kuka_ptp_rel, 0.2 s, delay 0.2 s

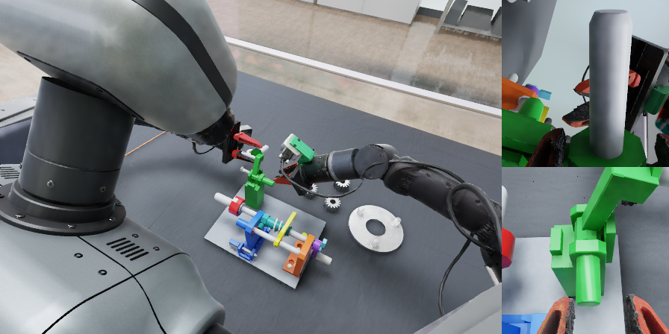R joints 26 141 -73 11 -39 -31, 425 -42 151, -2 77 -63, 100 -2 -7, 22. L joints -12 146 -100 -90 45 12, 452 49 158, -2 -100 1, 33 1 95, 40. Camera 4 -197 696, 57 33 -76, 50 -87 0

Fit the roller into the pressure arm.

R: PTP_REL {A1 2.10, A2 4.21, A3 -11.83, A4 13.89, A5 -6.53, A6 2.21}
R: GRIP(21.4)
L: PTP_REL {A1 0.00, A2 -1.43, A3 -0.48, A4 0.01, A5 2.10, A6 -0.01}
L: GRIP(46.8)
